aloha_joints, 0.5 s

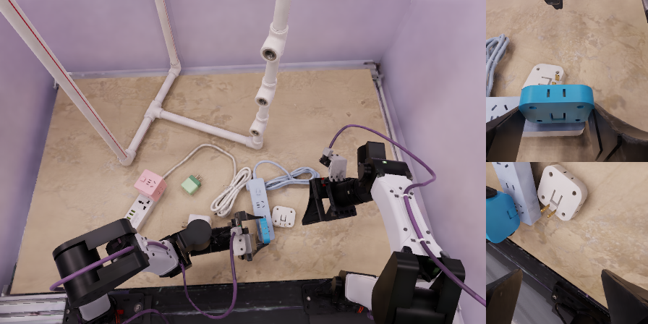R joints -11 80 53 -65 -35 -22, 191 -249 101, 7 57 -82, 21 -81 -55, 81. L joints -62 110 30 71 19 17, 168 -109 67, 15 -98 -15, -96 -11 -24, 65. Camera -9 -49 909, 41 -2 -91, -5 -100 0
[-1.078, 1.913, 0.526, 1.234, 0.327, 0.300, 0.73, -0.186, 1.391, 0.919, -1.138, -0.619, -0.383, 0.91]

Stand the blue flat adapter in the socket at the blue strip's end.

[-1.087, 1.942, 0.509, 1.240, 0.306, 0.326, 0.58, -0.186, 1.391, 0.919, -1.138, -0.619, -0.383, 0.91]
